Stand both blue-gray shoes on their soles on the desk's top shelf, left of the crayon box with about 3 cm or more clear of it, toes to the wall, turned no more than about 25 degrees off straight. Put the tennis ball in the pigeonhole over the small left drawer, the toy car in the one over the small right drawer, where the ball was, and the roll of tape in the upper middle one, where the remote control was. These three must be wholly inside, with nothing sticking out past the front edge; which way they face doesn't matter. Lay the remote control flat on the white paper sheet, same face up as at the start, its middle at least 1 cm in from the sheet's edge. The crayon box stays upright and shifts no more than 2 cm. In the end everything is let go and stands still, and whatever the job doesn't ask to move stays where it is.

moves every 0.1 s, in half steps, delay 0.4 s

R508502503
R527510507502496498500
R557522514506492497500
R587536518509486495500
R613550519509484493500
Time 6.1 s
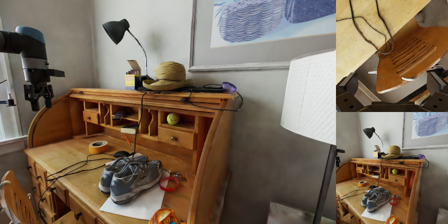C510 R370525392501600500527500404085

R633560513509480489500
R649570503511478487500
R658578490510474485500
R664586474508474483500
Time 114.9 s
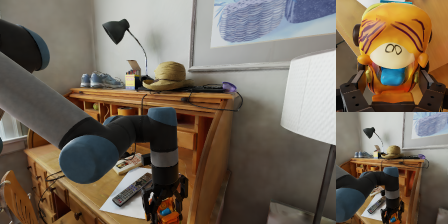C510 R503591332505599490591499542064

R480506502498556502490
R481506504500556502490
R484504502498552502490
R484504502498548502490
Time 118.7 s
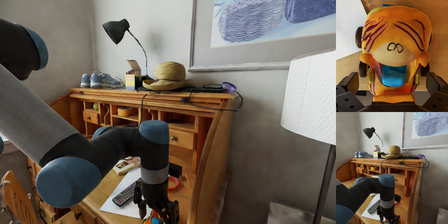C510 R494600334501600503586500448083

R506494501531502479500
R504494500529500479500
R504494498520500486500
R502496498509500493500
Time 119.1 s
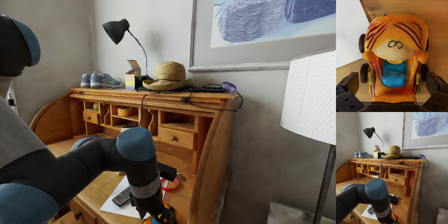C510 R495600334513596524585501448083

hold
hold
hold
hold
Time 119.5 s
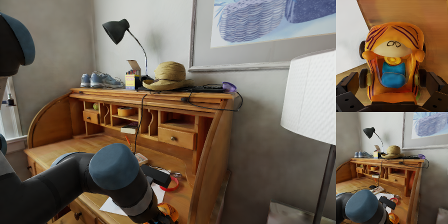C510 R495600335523589539585500448083

R500498498500500500460
R500498498500500500460
R500498500500500500460
R502496500500500500460
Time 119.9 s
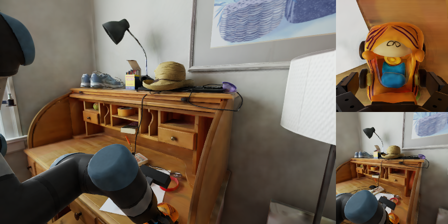C510 R495600335524589539585500447083

R502498500500500500460
R502498500500500500460
R500498500500500498460
hold
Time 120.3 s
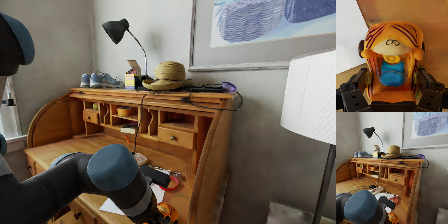C510 R495600334523589539585500447064

hold
R491462507
R472394519
R461368526
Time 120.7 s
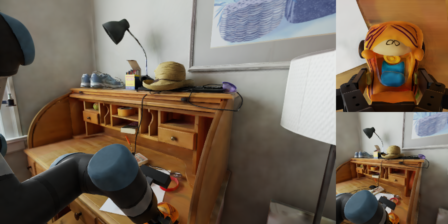C510 R495600334524589539585500447064

R472414517
R489474507
hold
hold
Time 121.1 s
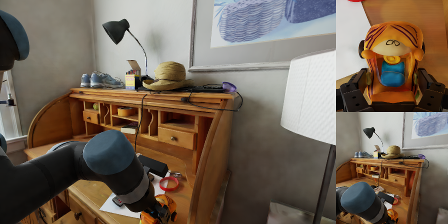C510 R492589336524589539585500447064

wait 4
R496486518
R485442565498498502490
R461382630496496504490
R426324691496494504490
R382284730496494502490
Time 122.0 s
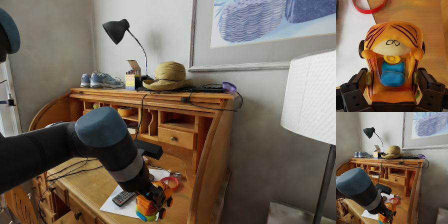C510 R490581338524589539585500447064

R410350655
R378342653498496500490
R329324662498496500490
R347346640
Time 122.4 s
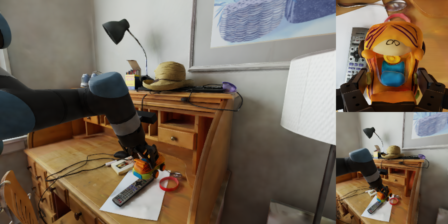C510 R481559363521590537586501450064

R330358612498496498490
R306360595
R330378582
R352406550502498498490
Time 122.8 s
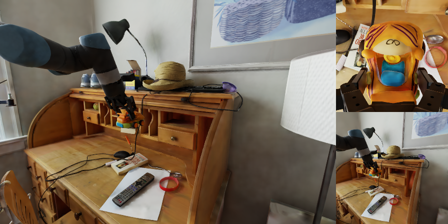C510 R454528394520591537588500452064

R369422534
R368422529
R443464510
R488490503
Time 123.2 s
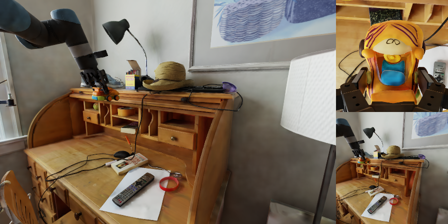C510 R424506410519591536588500453064

hold
hold
hold
hold
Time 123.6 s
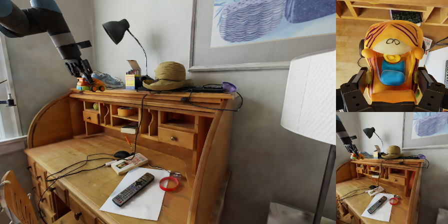C510 R406496414520591537589500454064

hold
R508490521
R524472577500502498490
R535452657500506498490
R529450727500510496490
R505460762502510496490
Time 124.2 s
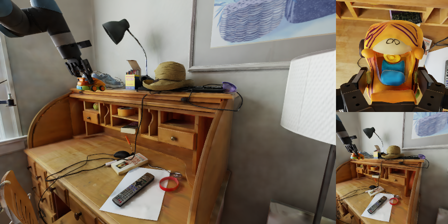C510 R406496415520591537589500454064

R480480747504510496490
R472496678506506499490
R482504585
R496504522
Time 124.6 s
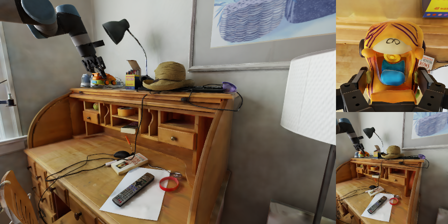C510 R411488444523590537587498450064

hold
hold
hold
R505516507498500502490
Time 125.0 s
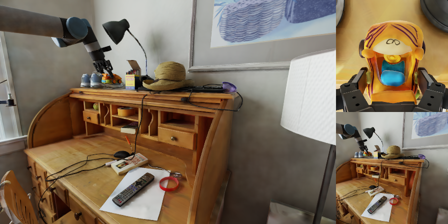C510 R407486473525589539585499447064

R514546522496500504490
R517558528493500505490
R510538519
R503512506
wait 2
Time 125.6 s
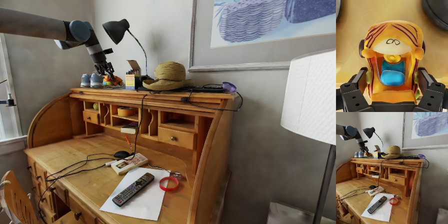C510 R409491475524590537585499447064

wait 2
R498502500500500500519
R498502500500500500519
R500500500500500500519
R500498500500500500513
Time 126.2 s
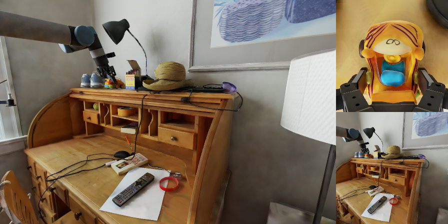C510 R410494476523590536585499447064

R500498500502500498500
R500500500506500497500
R500498500513500491500
R500496498519500488500
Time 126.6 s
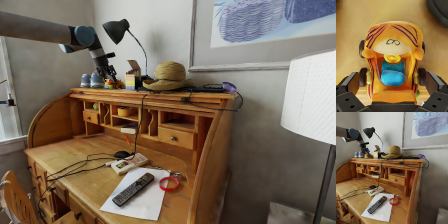C510 R410494477523590536585499447082

R500492498528500483500
R500490498534500480500
R498490498537500478500
R498490498537500478500
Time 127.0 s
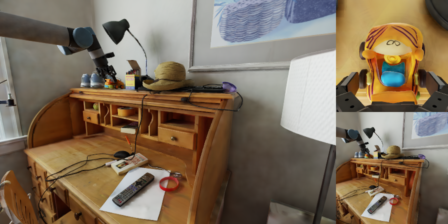C510 R410494477526588540585499447083

R500492498537500478500
R500492498539500478500
R500496498539500478500
R498496498539500478500
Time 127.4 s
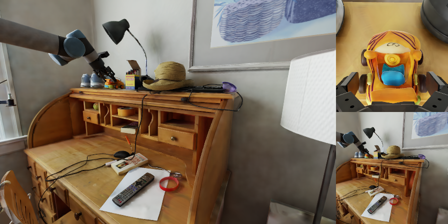C510 R410493477536574557585499447083

R498498498537500476500
R500502498537500478500
R500506498532500479500
R502508498530500483500
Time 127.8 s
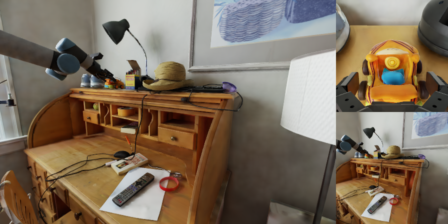C510 R410492477545552573585500447083

R500506498524500485500
R502508498524500487500
R500508498522500486500
R502510498524498487500
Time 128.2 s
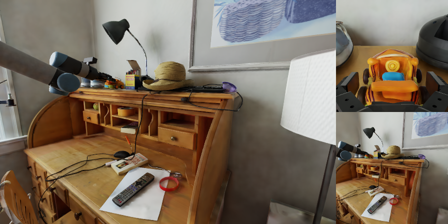C510 R410491477551527582585500447083

R500508500515498492500
R502508500506500497500
R500506500
R500506498
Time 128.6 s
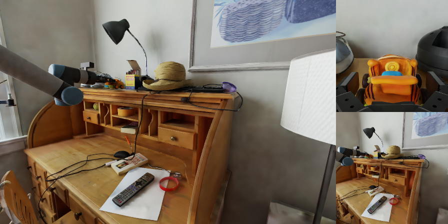C510 R410492477553509584585500447083

R500504500
hold
hold
hold
